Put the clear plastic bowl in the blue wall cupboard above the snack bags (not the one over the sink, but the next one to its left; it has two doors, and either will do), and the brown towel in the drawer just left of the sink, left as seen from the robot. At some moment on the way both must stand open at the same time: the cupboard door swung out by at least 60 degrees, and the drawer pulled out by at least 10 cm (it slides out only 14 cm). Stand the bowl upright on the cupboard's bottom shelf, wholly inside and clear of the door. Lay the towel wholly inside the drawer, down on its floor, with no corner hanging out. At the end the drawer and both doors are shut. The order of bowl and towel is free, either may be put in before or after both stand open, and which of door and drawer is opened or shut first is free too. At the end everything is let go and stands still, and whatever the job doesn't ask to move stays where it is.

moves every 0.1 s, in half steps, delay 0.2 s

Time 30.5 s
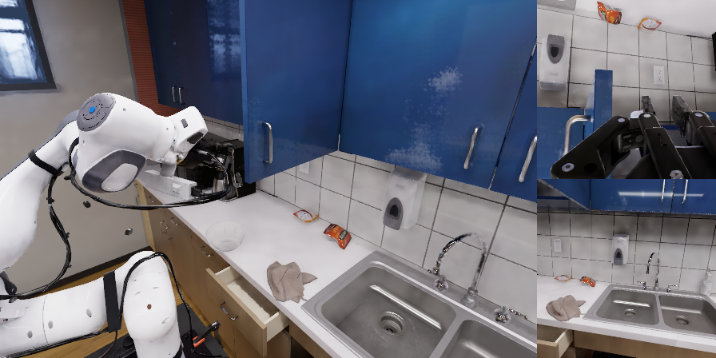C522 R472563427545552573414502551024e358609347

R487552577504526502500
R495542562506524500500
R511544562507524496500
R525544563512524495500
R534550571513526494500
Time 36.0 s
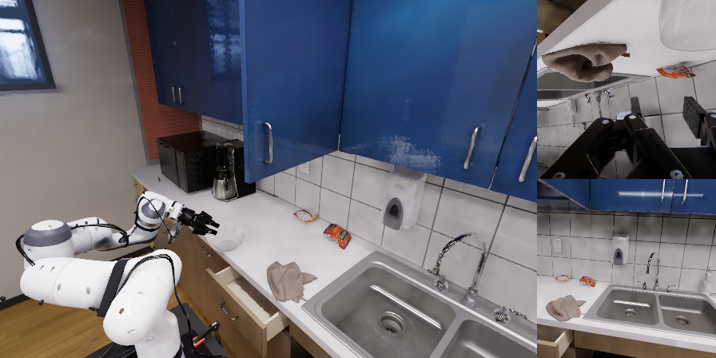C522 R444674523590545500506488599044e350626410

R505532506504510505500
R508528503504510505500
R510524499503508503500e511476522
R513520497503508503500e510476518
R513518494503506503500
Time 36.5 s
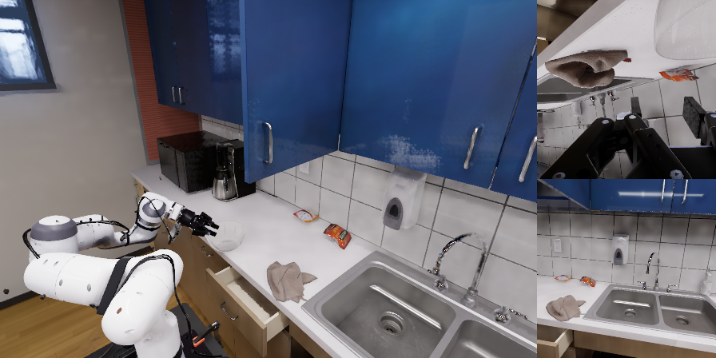C522 R443677525589545498509487599044e351624413

R513516494503506503500
R513516494503506503500
R512514495503506503500
R509510498
R504504502
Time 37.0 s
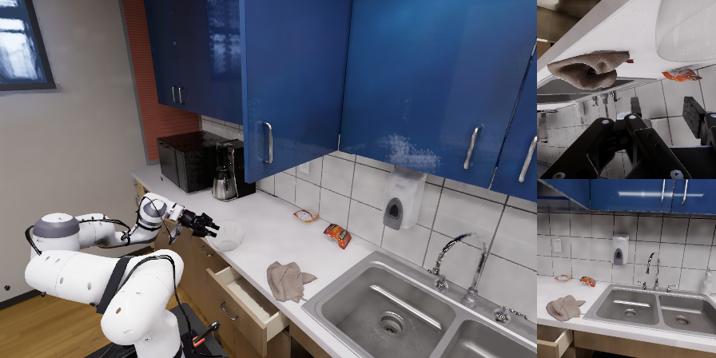C522 R443678524589545496511487599044e351623414

hold
hold
hold
hold
hold
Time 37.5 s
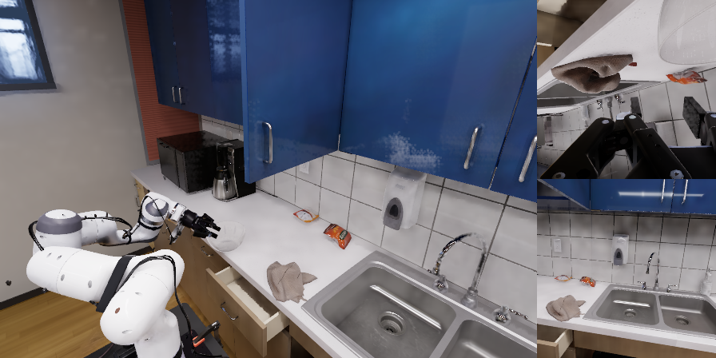C522 R444679524588547495513486598044e352621416

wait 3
R510528505
R516556507
R519556507
R525568510500500497494
R527574516502500499494e513532534
R521560516502500499495e513522531
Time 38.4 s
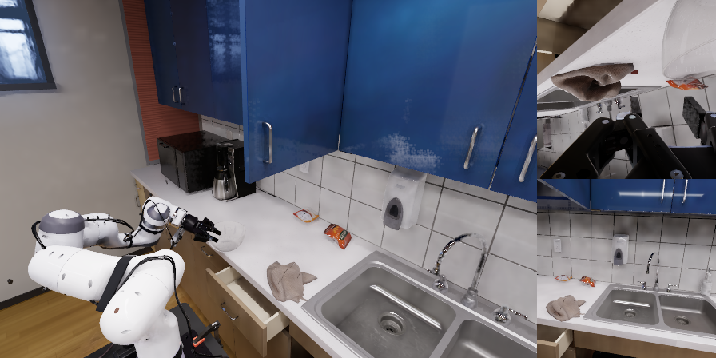C522 R445686524588547495513487598044e353622417

R520546514
R516528513
R512516511
R508510509
R506506508502498496462e504502507
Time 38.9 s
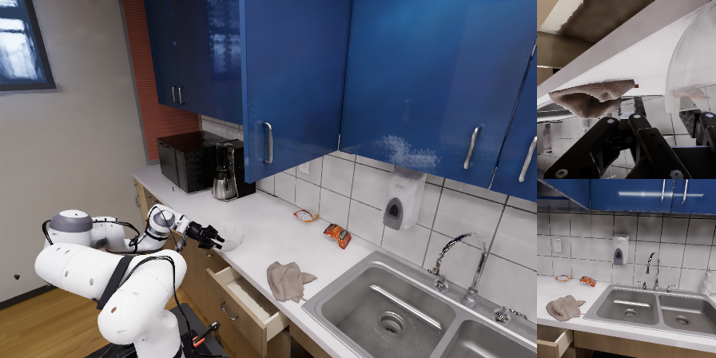C522 R448695525588548495513487598038e354624421

R508504506502498496462e502500506
R507504505500498497465
R507504502500500500475
R507502502500500500484
R506502500500502500493
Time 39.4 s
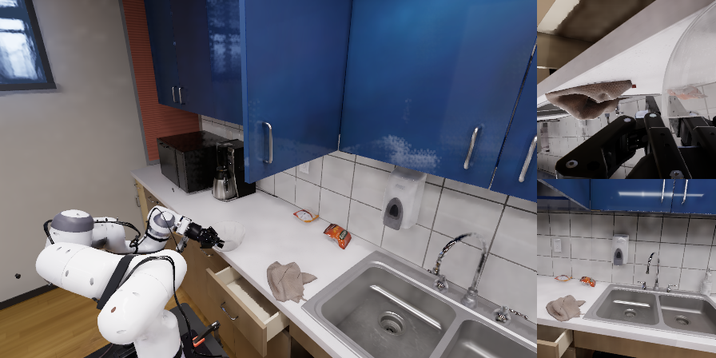C522 R448696526589546496512486598011e355625422

R503502500500502500494
R503502500498500501494
R500502500498500501494
hold
hold
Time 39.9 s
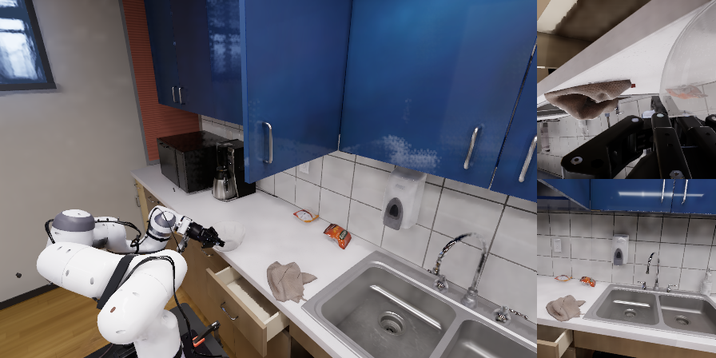C522 R449696527589546496512486598006e355624422

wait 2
R511466501
R523428502
R535392501
R544366499
R552356487500496503494
R557356478500492503494
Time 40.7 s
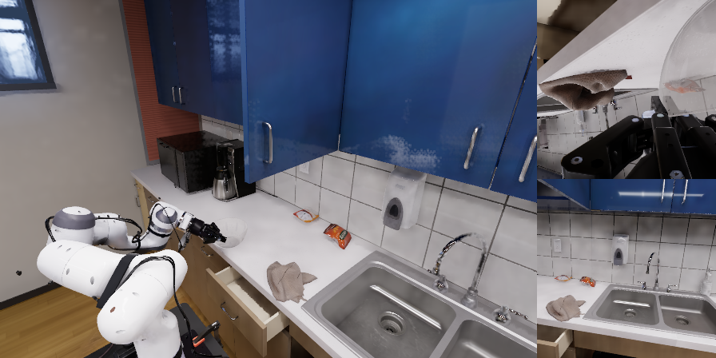C522 R452688528589545496512486598006e356621423

R562356465498486501494
R565358453500482500495
R564358446499480498495
R564360440500478497495
R564360440502478499495
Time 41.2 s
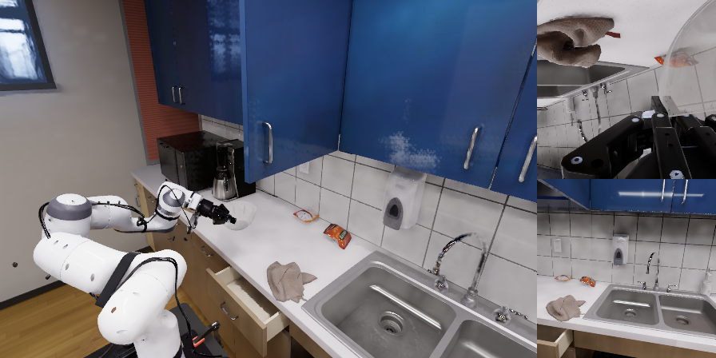C522 R465663527589546500507486599006e357610421

R566360441502476499495
R564360443500476500495e502438438
R565360444500476500495e509436443
R562358447502476499495
R562356450502476499495
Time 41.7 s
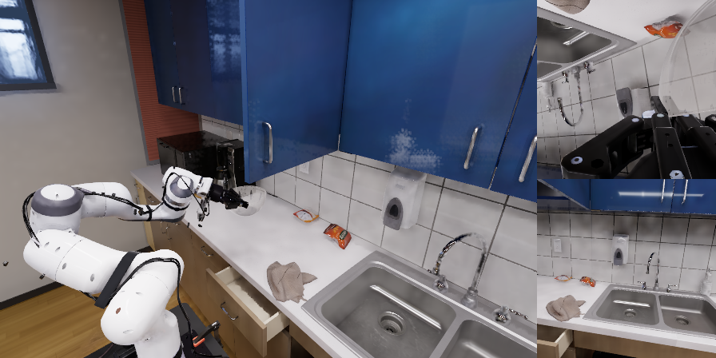C522 R480639519589544511495486599005e358598414

R559356452502474499495
R556354455502474499495
R550354460503474500495
R547352465503474500495
R539348472503474500495
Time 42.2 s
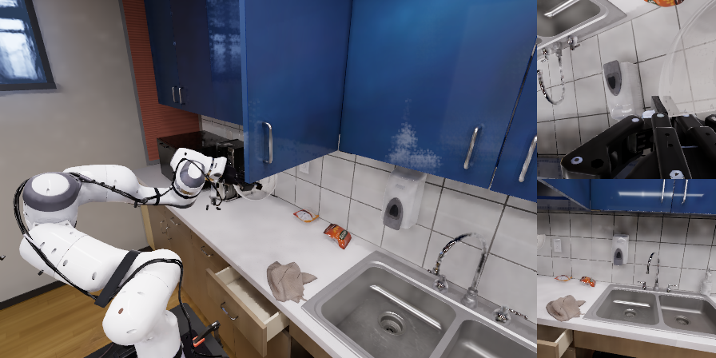C522 R495613511588543521483487598005e363585408

R533342477504476499495
R525336484503476497495e544438444
R519326492503476497495
R510320497505476496495
R503318500503478497495
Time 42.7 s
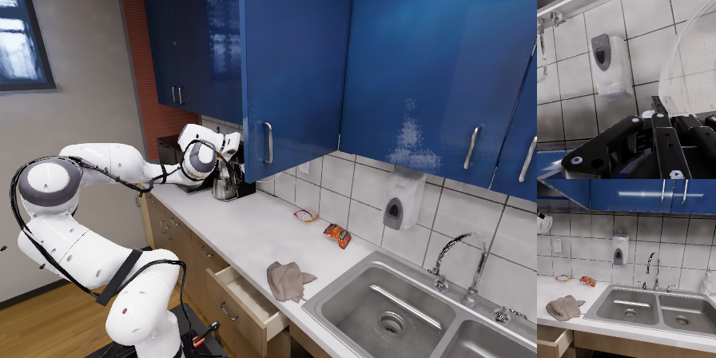C522 R506588505585543531471487595005e373572401

R494318502502480499495
R487316506502480499495
R481360506502486499495
R478360505502486499495
R477354504500486500495
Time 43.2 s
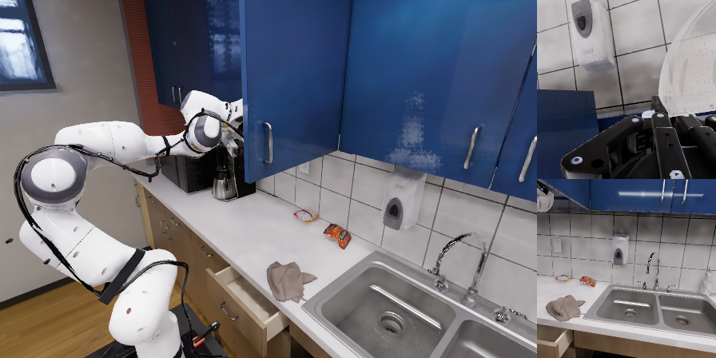C522 R511560505581541541461486591005e382563395

R476330502500484497495
R473360499502486499495e528482487
R474354501502484499495e535480491
R472398501500488500495
R469424500501490502495
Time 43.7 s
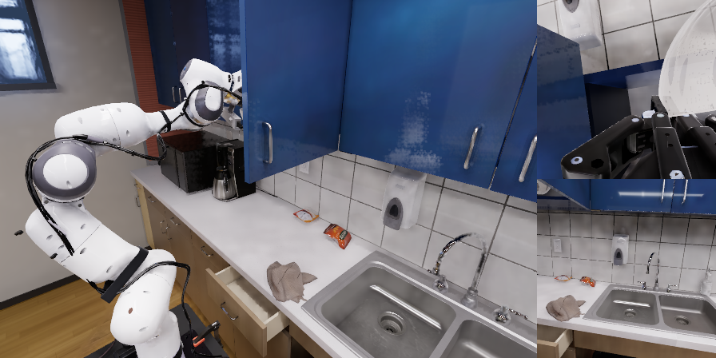C522 R512538506579540546455487588005e390558393

R466450497503492500495
R465464496503494500495
R462468493
R461468491
R464472489
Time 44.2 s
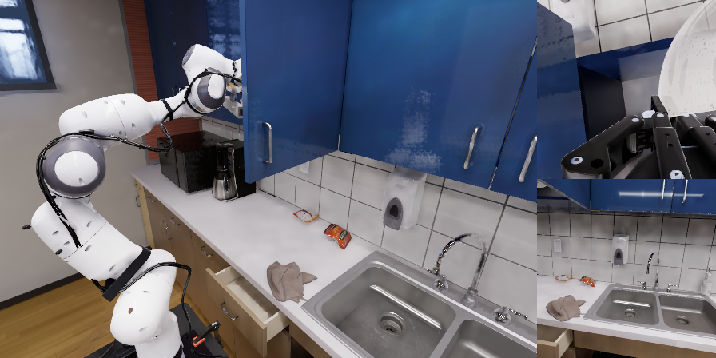C522 R513531507577541548453487587005e394556393

R471482488
R484492490
R495502494
R505506496
R507510499
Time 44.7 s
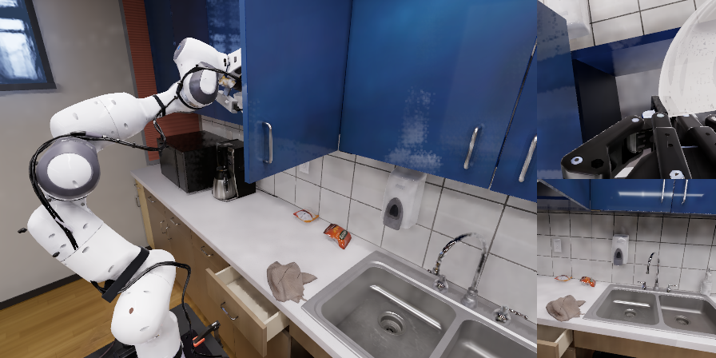C522 R508526506577540550451486586006e392557393

R507508499
R504506502
R503502503
hold
R501498504
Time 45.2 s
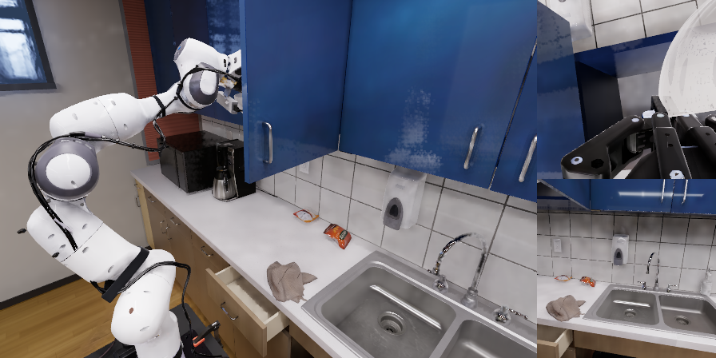C522 R508527505577541550451486586006e392557392

R501498504
R501498504
R501498504
R501498504
R501498504
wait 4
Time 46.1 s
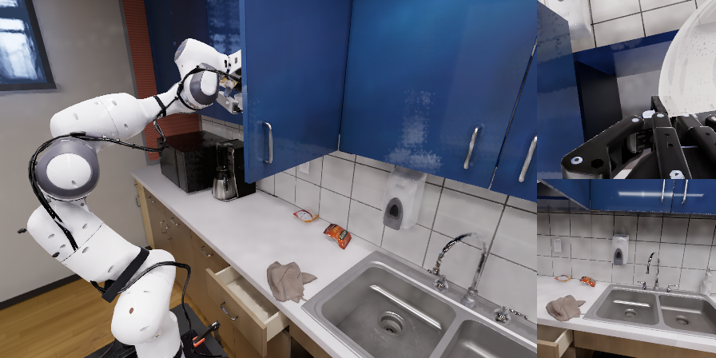C522 R508527506576540550451486586006e392557393

hold
R518500524500506497494
R536500545500512497494
R550498555502516496495
R566492565502520496494
R574484568505522496494
R570478564505520496495
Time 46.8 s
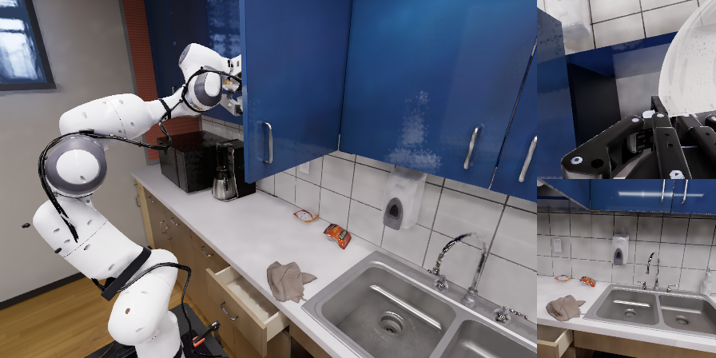C522 R511530512578540548453487587006e395556398

R573476561506518498495
R575474560506516498495
R569472554506514498495
R573472551506512500495
R577472550504510502495
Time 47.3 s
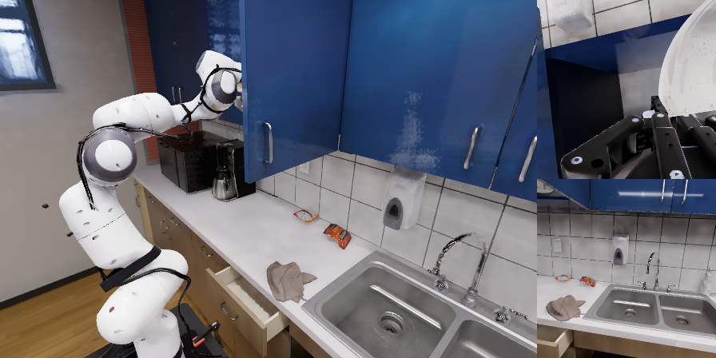C522 R522531525583537541460488591006e405556411

R570472542504508502495
R575470541504508502495
R575470541504508502495
R568472539504508502495
R569478544501508502495
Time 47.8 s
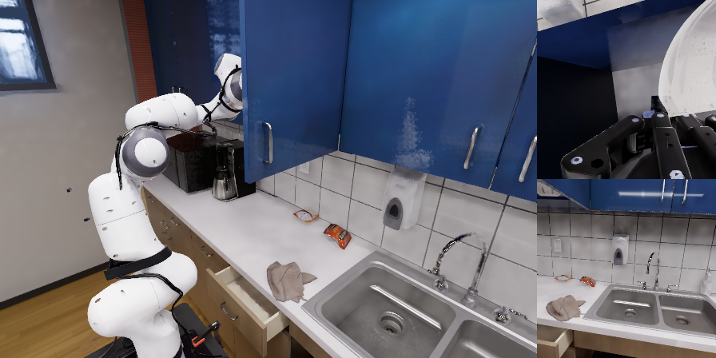C522 R535531537584536541461487591005e420558422

R570484548500508500495
R560488546497508500495
R561498547496508498495
R560506552497506497495
R545508540497506497495
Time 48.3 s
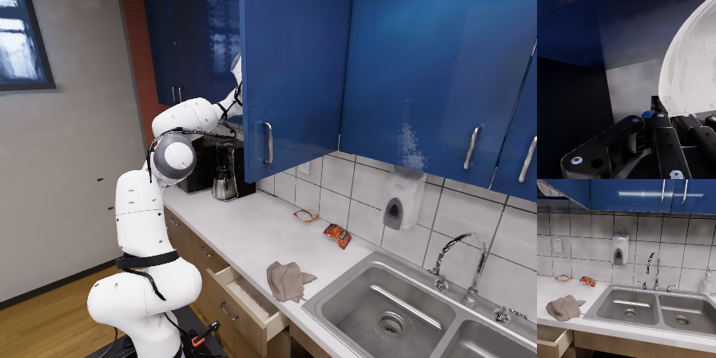C522 R548531545584537541462485591005e433565433

R532508528497504497495
R514504514496504498530
R502502506496504501529
R497502500497504503528
R496496495498502504519
